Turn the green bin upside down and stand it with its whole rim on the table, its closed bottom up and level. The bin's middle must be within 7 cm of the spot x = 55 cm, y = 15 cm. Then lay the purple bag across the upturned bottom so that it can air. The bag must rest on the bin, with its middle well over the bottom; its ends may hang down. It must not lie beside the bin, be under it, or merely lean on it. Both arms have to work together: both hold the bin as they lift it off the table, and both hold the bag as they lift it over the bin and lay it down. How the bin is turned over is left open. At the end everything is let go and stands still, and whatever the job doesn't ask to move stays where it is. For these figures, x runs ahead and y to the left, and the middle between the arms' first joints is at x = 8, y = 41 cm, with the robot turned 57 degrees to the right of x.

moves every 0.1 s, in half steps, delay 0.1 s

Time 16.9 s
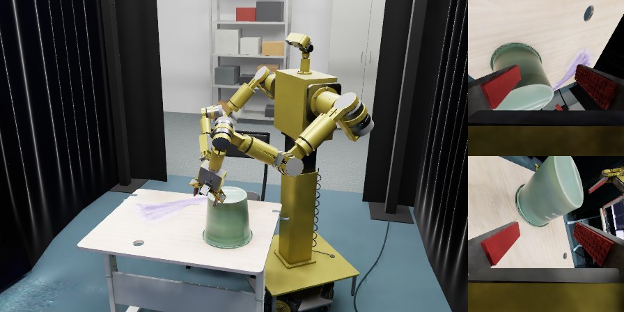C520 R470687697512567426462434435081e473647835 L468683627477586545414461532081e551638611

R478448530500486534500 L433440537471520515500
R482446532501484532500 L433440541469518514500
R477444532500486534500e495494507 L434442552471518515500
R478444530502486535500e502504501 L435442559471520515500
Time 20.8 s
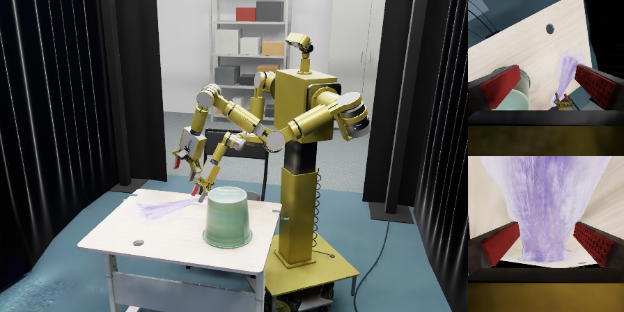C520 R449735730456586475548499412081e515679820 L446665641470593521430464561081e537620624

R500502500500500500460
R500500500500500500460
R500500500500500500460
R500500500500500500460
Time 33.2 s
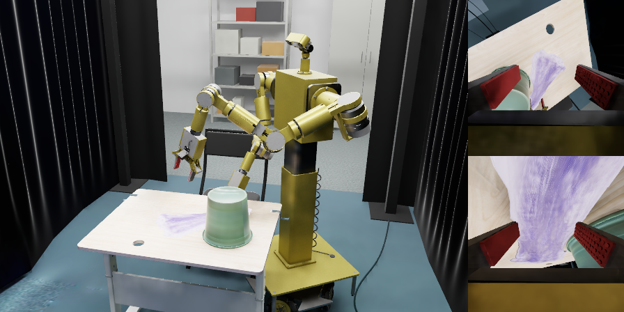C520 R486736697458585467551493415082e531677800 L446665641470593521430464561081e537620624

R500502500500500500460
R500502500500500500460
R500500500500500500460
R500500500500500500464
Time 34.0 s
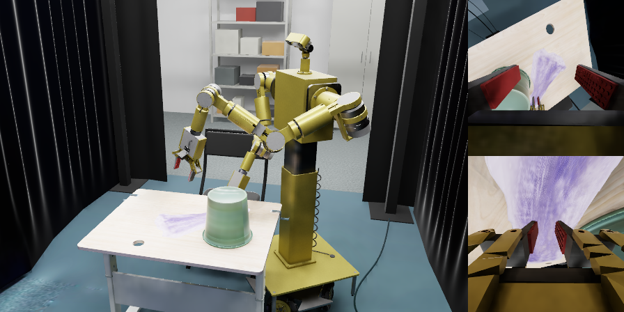C520 R486735696458584467552492415027e532677800 L446665641470593521430464561081e537620624

hold
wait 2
R494496504500494500490
R486490508500490500490
R489494507
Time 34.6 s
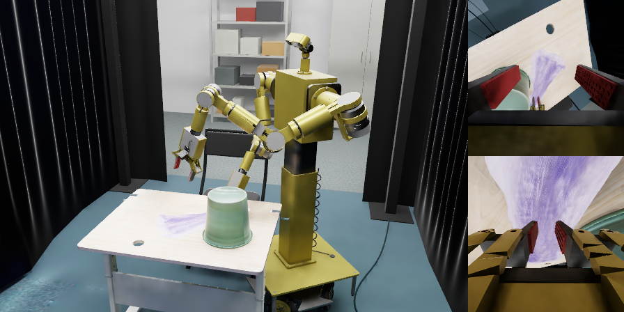C520 R485735697460585465555492417027e531677801 L446665641470593521430464561081e537620624

R489498507500496500490
R486500510500492500490e504506512
R486500510500494500490e506506513
R490500509500496500490
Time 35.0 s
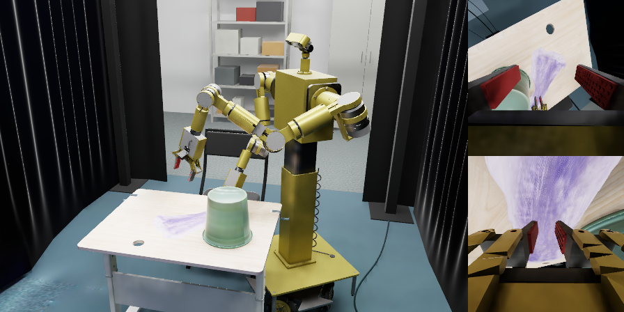C520 R482735699461585464558492419027e530678803 L446665641470593521430464561081e537620624

R488498508500494500490
R488500508
R489500507500496500490
R492500505
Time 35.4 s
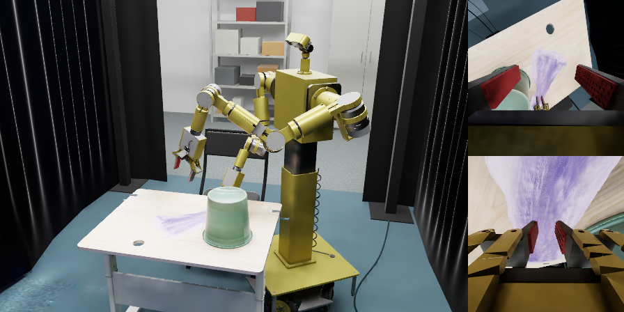C520 R480735701463585462561492421027e528679806 L446665641470593521430464561081e537620624

R490500505499496502490
R493500502
R494500504500498500490
R494500504500496500490
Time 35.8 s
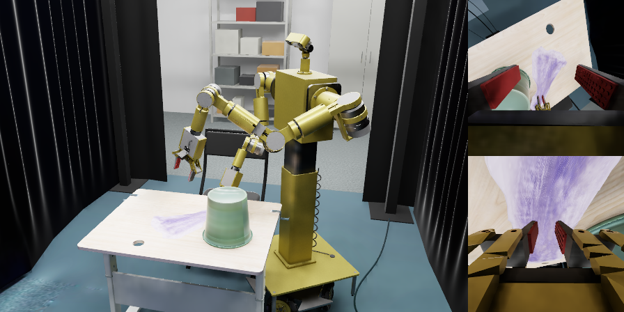C520 R479735701463585461563492422027e527679807 L446665641470593521430464561081e537620624

R494502504e506502502
R497502503e506502500
R497502501500498500490
R495500502
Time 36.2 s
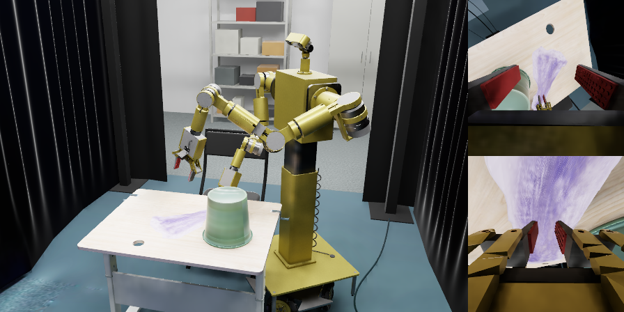C520 R478735702464585461564492424027e527680808 L446665641470593521430464561081e537620624

R497500503500496500490
R497502503
R494502504
R495502502500498500490
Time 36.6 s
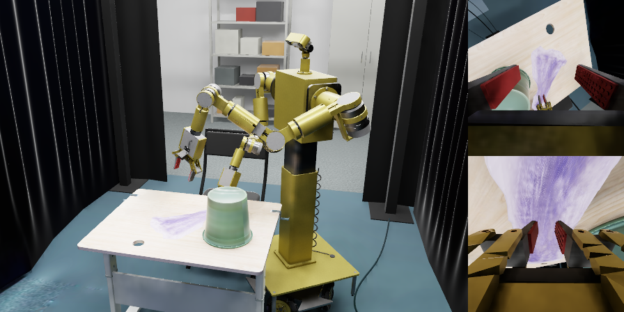C520 R477735702465585460566492425027e526680809 L446665641470593521430464561081e537620624

R495500502
R495500502502498501490
R497502503502496501490
R497502503
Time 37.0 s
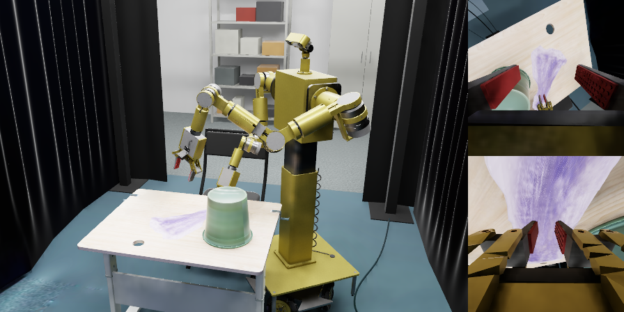C520 R476735703465585460567492426027e525680810 L446665641470593521430464561081e537620624

hold
hold
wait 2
L494520500497500501500e501510503
L480574503487500501500e503530514
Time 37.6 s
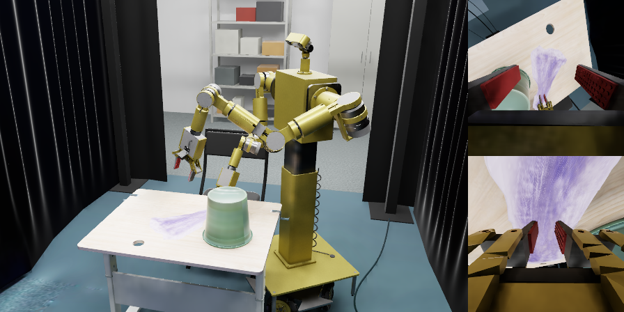C520 R476735703465585459567492427027e525680810 L446666641469593520430464561081e538623625

L469638510472500500500e504552529
L465684525463506503500e509572544
L469700548460516509500e518584554
L479698580463528512500e524588560
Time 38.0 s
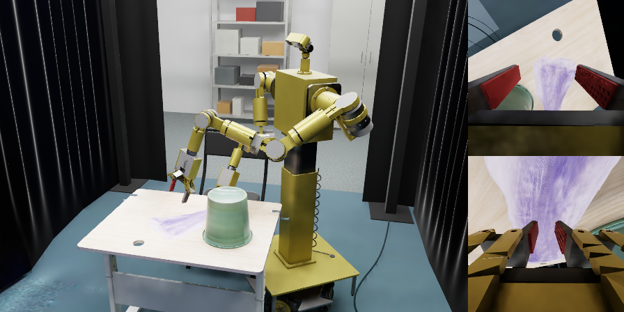C520 R476735703465585459567492427027e525680810 L437701645464593497434477572081e540635632

L493678610467536513500e530582562
L505644630475540516500e532570557
L516608623484536513500e531556544
L514564582493522506500e519532529
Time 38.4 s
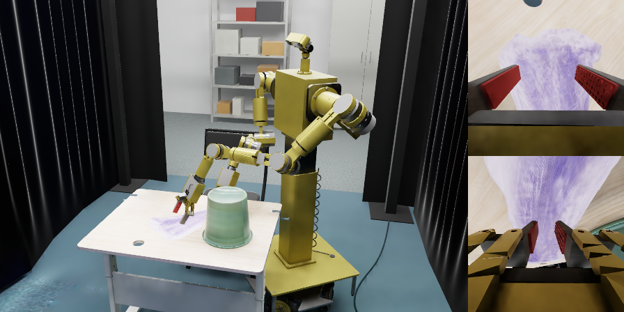C520 R476735703465585459567492427027e525680810 L436733671451587491459486590081e545649643

L510524531499508502500e506512513
L502504505
hold
hold
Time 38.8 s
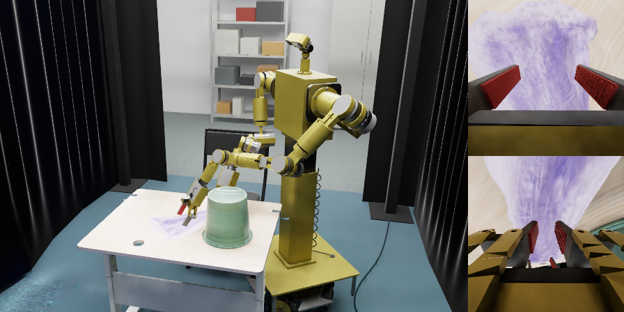C520 R476735703465585459567492427027e525680810 L436735675450586492462486592081e547652646

hold
hold
L500502500500500500494
L500502500500500500494
L500500500500500500460
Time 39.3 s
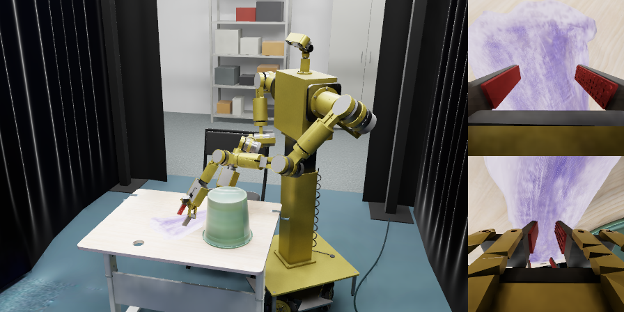C520 R476735703465585459567492427027e525680810 L436735675450586492463486592076e547653646

L500502500500500500460e504506512
L500502500500500500460e504506512
L501502503501500498460
L500500500498500499475
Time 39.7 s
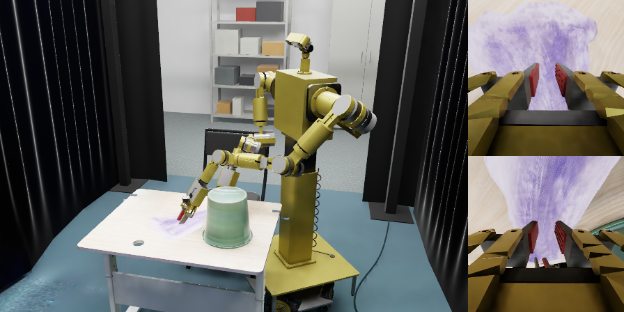C520 R476735703465585459567492427027e525680810 L436735675450586492462486592025e547653646

L500500500500500500475
L500500500500500500475
L501500498
hold
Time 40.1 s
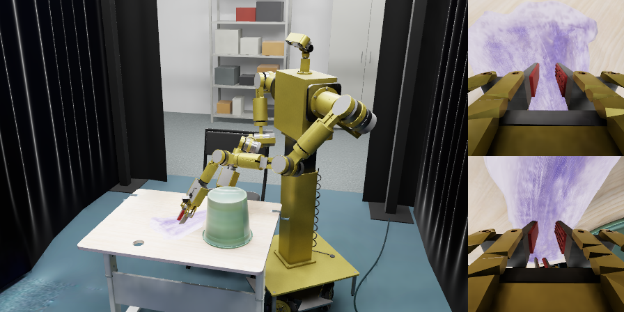C520 R476735703465585459567492427027e525680810 L436735675450586492462487592025e547653647

hold
hold
hold
R496480499500496500490 L499482497500498500490
R492462499500494500490 L496462492500496500490
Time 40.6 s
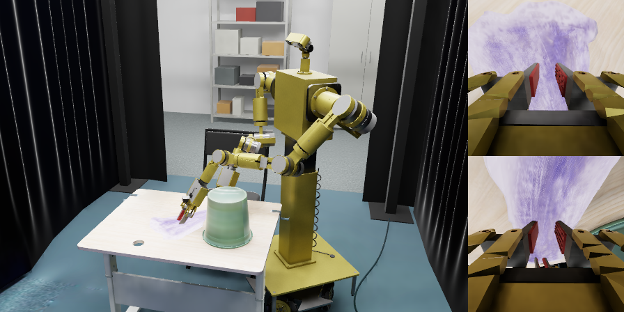C520 R476734703467585459569492428027e523679810 L437735674450586491461487591025e547652647

R484428496498490499490 L496430483500490500490
R479400494498486499490 L494400476500484500490
R476390491497486501490 L495390474499484502490e483474500
R479392488499484502490 L496392475499486502490e482472497
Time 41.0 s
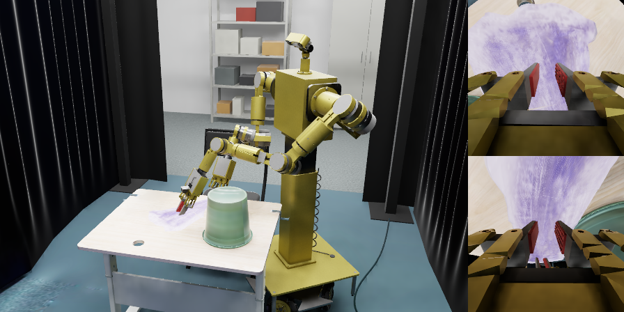C520 R472716703471585456576493435026e515675806 L436716670452587486452487587025e544648645

R484392486500484500490 L502394471502484501490
R485390482498484499490e427446473 L506392468502484501490
R491394479497480501490e420440481 L515396465499482502490
R492398480499478504490 L525400460499478502490
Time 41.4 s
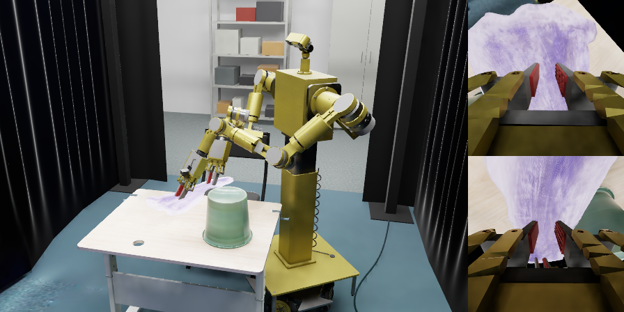C520 R471693699478585452584492446026e503664800 L439694662454587479440487579025e540642643

R506410479499476502490 L541412458499476502490e488470474
R513418477498472499490e437434487 L554420452499472502490e490474469
R510450480498480499490e440446505 L539452465500480500490
R501478492501490503490 L523482483500488500490
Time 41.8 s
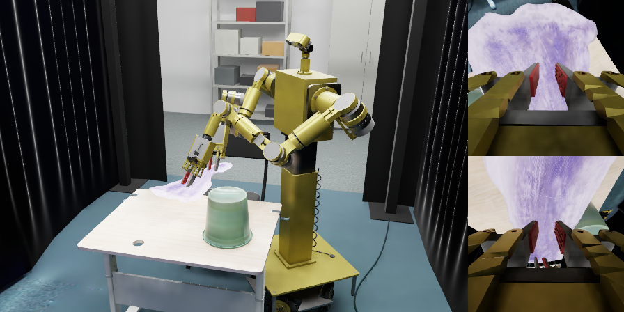C520 R472677695486584448592492462026e492654797 L449677652458586471427487567025e539637640

R506490496500490500490 L521488489500492500490
R507490494500490500490e475478510 L521490489500492500490
R507488494500492500490e470474512 L522490487502490501490e500496483
R505490493499492502490 L522490487502492501490e501494481
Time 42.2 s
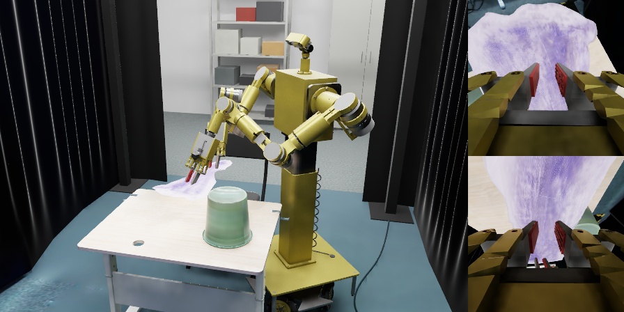C520 R474675694490585448594491468026e487649798 L453676650461586469423487562025e539637639

R505490491499490502490 L520490486497492501490
R507490494500490500490 L519492488500492500490
R508494495500492500490e480478508 L521494489500492500490
R509498493500492500490e478478509 L524498488500490500490
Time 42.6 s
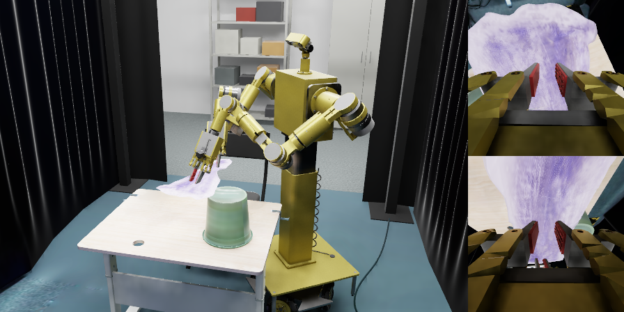C520 R476673692494584447597492476026e484646798 L459673647463586466418487556025e539638637

R506500496502490501490 L525500490500490500490
R507498494500490500490 L525500490500490500490
R509498493500492500490 L523500489500492500490e503502486
R509498493500492500490 L523498489500492500490e503500486
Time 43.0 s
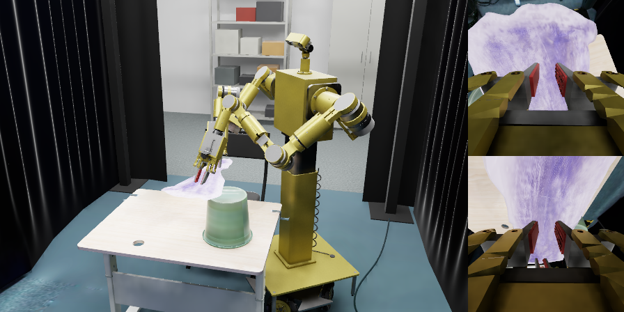C520 R478674692497585448598492482026e482643799 L464674645465586463414487549025e540639637

R510498491500490500490e488484504 L525498486500492500490
R509500493500490500490e486484503 L523500489500492500490
R507502494499492502490 L525504490500490500490
R508506495500492500490 L525506490500490500490
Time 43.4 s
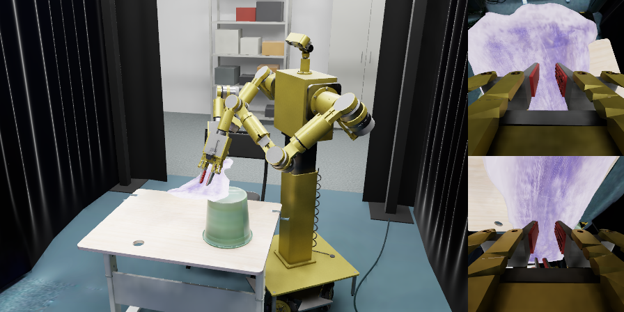C520 R480673689501585447599492489026e480641799 L470673642468586461411487543025e541641635

R509506493500490500490 L524506492500492500490
R509506493500490500490 L524506492500492500490
R509506493500492500490 L525508490500492500490
R510506491500492500490 L525508490500492500490
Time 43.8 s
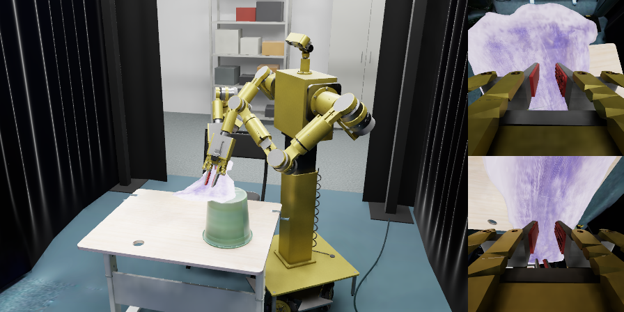C520 R482675689504585448600492496026e480640799 L474674640470586459408486538025e542643635

R510506491500492500490 L525508490500492500490
R509504493500492500490e494490500 L524506492500492500490
R509508493500492500490e494490500 L524510492500492500490
R509514493500492500490 L522514493500492500490
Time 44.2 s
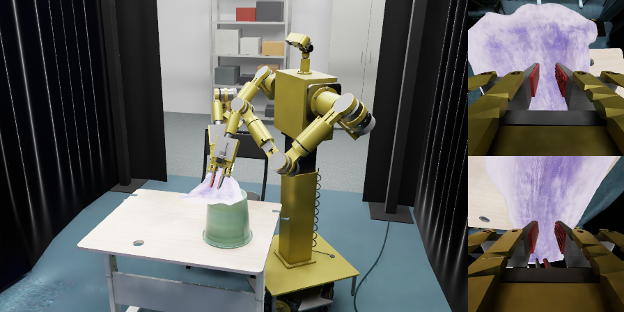C520 R485676686509585448600492503026e480640798 L481676637474586457406486530025e544646635

R509514493500492500490 L522516493500494500490
R509514493500494500490 L522516491500494500490
R510514491500494500490 L522516491501494498490
R512516492500494500490 L522514493501494498490
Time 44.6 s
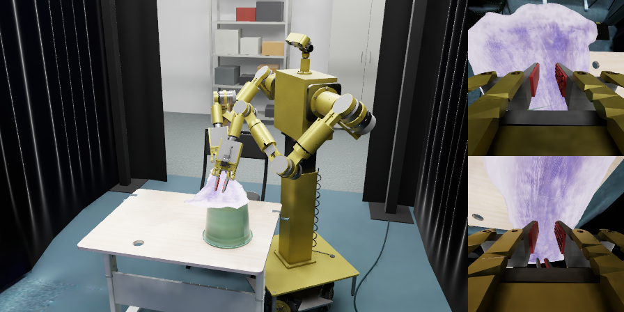C520 R486680685511585449599492509026e480640798 L485680636476586456404486525025e547650634

R512514492500494500490 L522514493500494500490
R509512493500492500490 L522514493500494500490
R509516493 L520518492
R509520493500496500490 L515522493500496500490
